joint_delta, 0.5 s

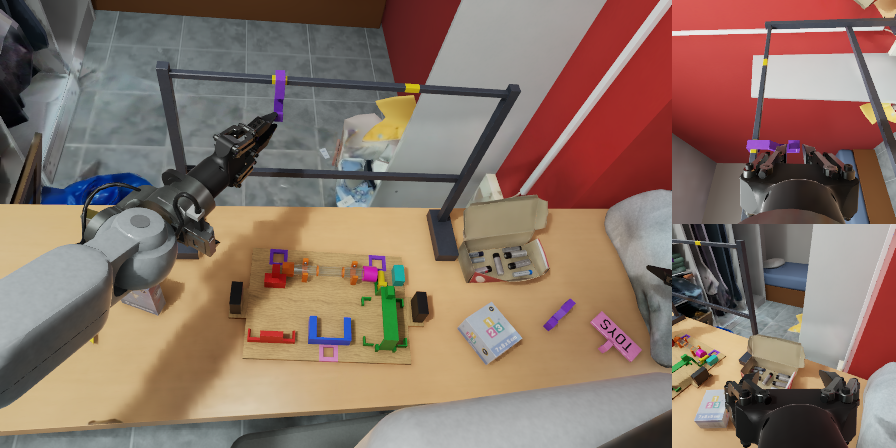R joints 43 -54 -65 124 56 -33 -52, 302 -441 264, 75 34 -56, 41 -91 -1, 89. L joints 149 13 -95 -112 13 -3 -22, 563 162 313, 73 -68 0, 0 0 -100, 25. Camera 15 232 873, 53 -20 -83, -16 -98 14

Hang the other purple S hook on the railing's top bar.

L498484501490505495502509
